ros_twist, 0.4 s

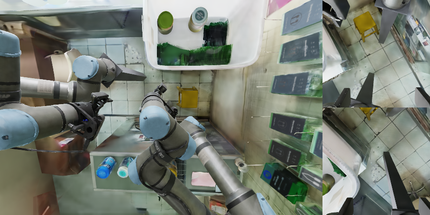R 145 -31 657, -1 17 -99, -100 -5 0, 88. L -20 62 745, 6 -20 -98, -96 -29 0, 87. Camera 242 -41 1257, -18 -10 -98, 70 -71 -6

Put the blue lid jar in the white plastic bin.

right_twist: {linear: {x: -0.185, y: -0.045, z: 0.127}, angular: {x: 0.06, y: 0.01, z: 0.37}}
right_gripper: {position: 0.087}
left_twist: {linear: {x: 0.000, y: 0.000, z: 0.000}, angular: {x: 0.00, y: 0.00, z: 0.00}}
left_gripper: {position: 0.087}
